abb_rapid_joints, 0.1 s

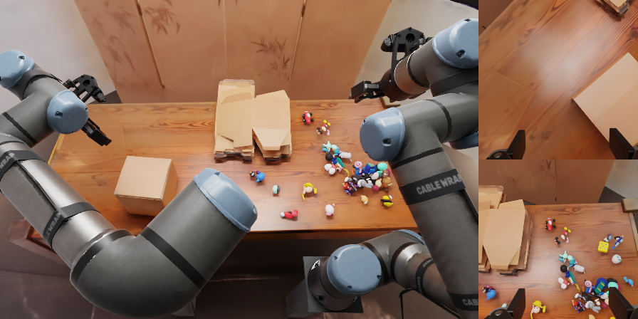R joints -71 -54 -111 -78 83 15, 374 -334 425, 47 2 -88, 2 -100 -1, 88. L joints -38 -65 -116 -86 76 96, 357 415 294, 22 -11 -97, -69 -72 -7, 87. Camera -159 7 983, 53 0 -85, 1 -100 0
T_ROB_R: MoveAbsJ [-71.4,-53.9,-111.0,-78.2,82.6,15.5], vmax, fine, tool0;
T_ROB_R: g_MoveTo 87.6;
T_ROB_L: MoveAbsJ [-38.1,-65.2,-116.1,-85.7,76.4,95.6], vmax, fine, tool0;
T_ROB_L: g_MoveTo 86.9;

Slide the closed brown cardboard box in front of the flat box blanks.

T_ROB_L: MoveAbsJ [-35.6,-69.8,-118.3,-85.3,78.9,117.5], vmax, fine, tool0;
T_ROB_L: g_MoveTo 87.6;
